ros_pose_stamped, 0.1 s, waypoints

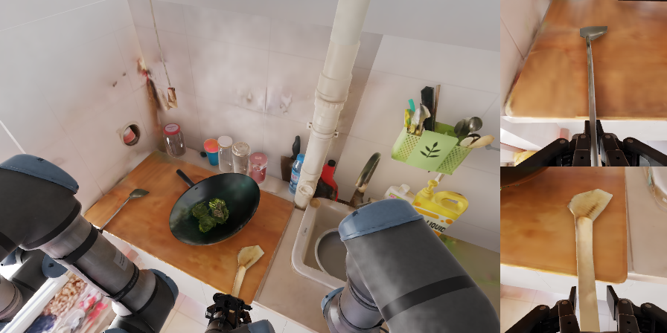R 192 51 25, 64 -12 -76, -19 -98 0, 42. L 415 609 25, 65 -24 -72, -35 -94 0, 10. Camera -84 4 949, 70 3 -71, 7 -100 3
right_pose: {position: {x: 0.1920, y: 0.0513, z: 0.0252}, orientation: {x: 0.934, y: -0.088, z: 0.344, w: 0.033}}
right_gripper: {position: 0.0417}
left_pose: {position: {x: 0.4148, y: 0.6085, z: 0.0253}, orientation: {x: 0.913, y: -0.165, z: 0.368, w: 0.064}}
left_gripper: {position: 0.0102}

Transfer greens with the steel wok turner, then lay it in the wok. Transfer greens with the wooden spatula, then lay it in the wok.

right_pose: {position: {x: 0.1848, y: 0.0312, z: 0.0735}, orientation: {x: 0.934, y: -0.088, z: 0.345, w: 0.036}}
right_gripper: {position: 0.0009}
left_pose: {position: {x: 0.4124, y: 0.6090, z: 0.0642}, orientation: {x: 0.914, y: -0.162, z: 0.366, w: 0.065}}
left_gripper: {position: 0.0002}
